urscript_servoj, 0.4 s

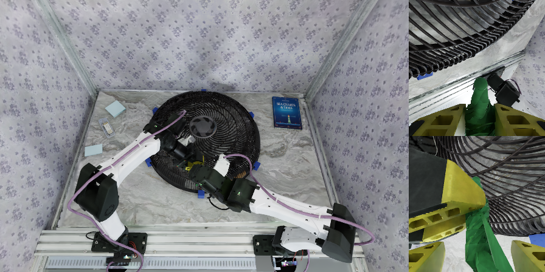R joints 64 78 60 -30 20 83, 210 7 182, 58 42 -70, -22 -74 -63, 55. L joints -32 100 82 -57 46 -47, 253 13 169, -22 -71 -67, 26 -71 65, 20. Camera -92 4 968, 51 -1 -86, 2 -100 2
servoj([1.1145, 1.3611, 1.0476, -0.5202, 0.3470, 1.4518]) # right
rq_move(103) # right
servoj([-0.5654, 1.7513, 1.4331, -0.9923, 0.8075, -0.8256]) # left
rq_move(199) # left

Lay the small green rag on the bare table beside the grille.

servoj([1.1225, 1.3585, 1.0261, -0.4745, 0.3949, 1.4700]) # right
rq_move(106) # right
rq_move(255) # left
